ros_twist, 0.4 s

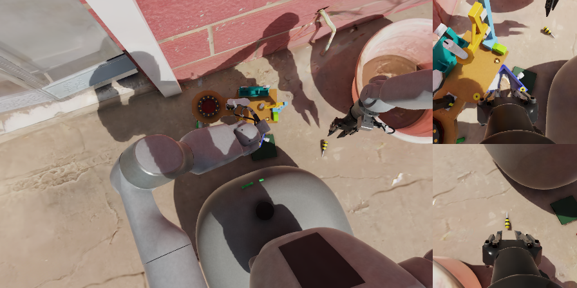R 249 -379 84, -29 16 -94, 50 87 -1, 37. L 359 -67 88, 5 -24 -97, -98 -21 0, 29. Camera 312 99 1142, 5 -2 -100, -32 -95 0

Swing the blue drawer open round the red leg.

right_twist: {linear: {x: 0.000, y: 0.000, z: 0.000}, angular: {x: 0.00, y: 0.00, z: 0.00}}
right_gripper: {position: 0.037}
left_twist: {linear: {x: 0.003, y: 0.003, z: -0.006}, angular: {x: 0.01, y: 0.00, z: 0.00}}
left_gripper: {position: 0.000}
